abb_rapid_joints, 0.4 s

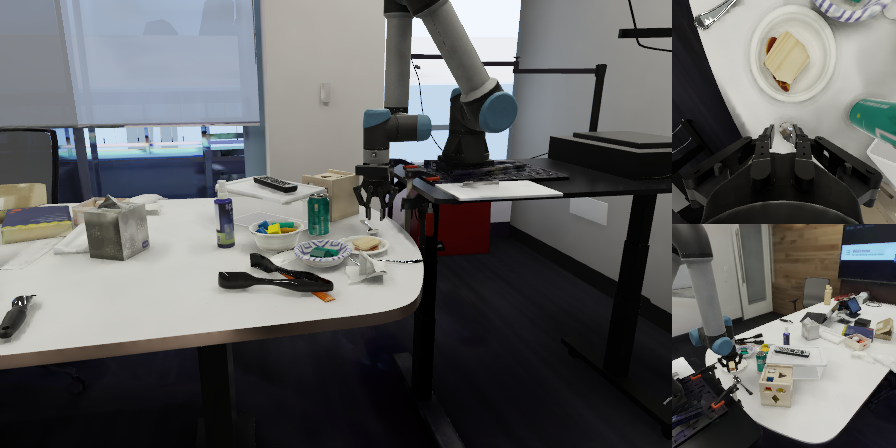R joints -178 -55 145 -179 -90 -64, 338 144 72, -1 -1 -100, 91 -41 0, 30. Camera 712 1554 478, -17 -94 -29, -98 18 -1
MoveAbsJ [-177.9,-55.4,144.8,-178.7,-90.3,-63.7], vmax, fine, tool0;
g_MoveTo 29.7;

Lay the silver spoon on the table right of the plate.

MoveAbsJ [-191.6,-55.6,149.2,-183.7,-90.0,-98.4], vmax, fine, tool0;
g_MoveTo 29.8;
